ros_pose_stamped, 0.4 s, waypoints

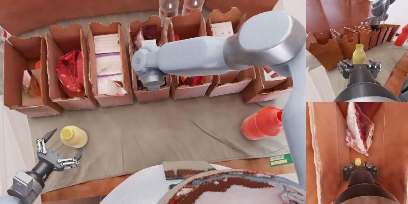R 373 42 30, -3 0 -100, 7 -100 0, 48. L 219 304 94, 72 -44 -54, -53 -85 0, 103. Camera 111 47 1170, 19 -1 -98, -4 -100 0
right_pose: {position: {x: 0.3732, y: 0.0417, z: 0.0304}, orientation: {x: -0.999, y: -0.034, z: 0.015, w: 0.001}}
right_gripper: {position: 0.0475}
left_pose: {position: {x: 0.2186, y: 0.3043, z: 0.0941}, orientation: {x: 0.843, y: -0.240, z: 0.463, w: 0.131}}
left_gripper: {position: 0.1032}

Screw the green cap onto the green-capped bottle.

right_pose: {position: {x: 0.3734, y: 0.0407, z: 0.0276}, orientation: {x: -0.999, y: -0.034, z: 0.013, w: 0.002}}
right_gripper: {position: 0.0467}
left_pose: {position: {x: 0.2179, y: 0.3014, z: 0.0915}, orientation: {x: 0.844, y: -0.240, z: 0.461, w: 0.132}}
